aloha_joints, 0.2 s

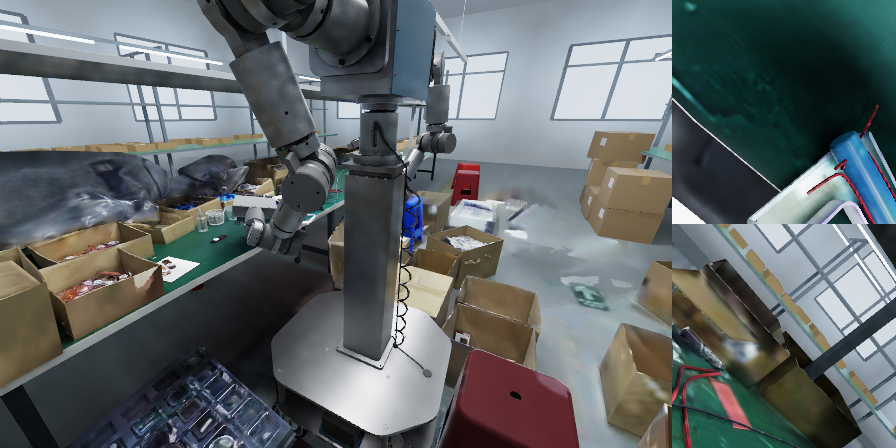R joints 86 -87 27 44 -92 -143 -1, 254 -446 288, 94 0 -33, 0 100 0, 162, tips -100 4 163, -213 -171 119, -192 -197 120, -52 -80 41, -35 -101 42. L joints -76 -109 -106 50 -104 -66 -16, 343 99 21, 9 -2 -100, 99 -12 9, 97, tips -107 35 153, -154 138 146, -131 158 149, -47 84 39, -29 104 39. Camera -275 735 401, 45 -81 -37, -88 -48 0
[-1.320, -1.899, -1.847, 0.878, -1.820, -1.158, -0.279, 0.58, -0.107, 0.035, 0.153, -0.154, 0.138, 0.146, -0.131, 0.158, 0.149, -0.047, 0.084, 0.039, -0.029, 0.104, 0.039, 1.501, -1.524, 0.475, 0.760, -1.604, -2.497, -0.017, 1.00, -0.100, 0.004, 0.163, -0.213, -0.171, 0.119, -0.192, -0.197, 0.120, -0.052, -0.080, 0.041, -0.035, -0.101, 0.042]

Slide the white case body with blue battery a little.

[-1.340, -1.899, -1.852, 0.852, -1.822, -1.156, -0.269, 0.51, -0.108, 0.038, 0.152, -0.148, 0.132, 0.147, -0.125, 0.152, 0.150, -0.047, 0.084, 0.038, -0.029, 0.104, 0.039, 1.501, -1.524, 0.475, 0.760, -1.604, -2.497, -0.017, 1.00, -0.100, 0.004, 0.163, -0.213, -0.171, 0.120, -0.192, -0.197, 0.120, -0.052, -0.080, 0.041, -0.035, -0.101, 0.042]
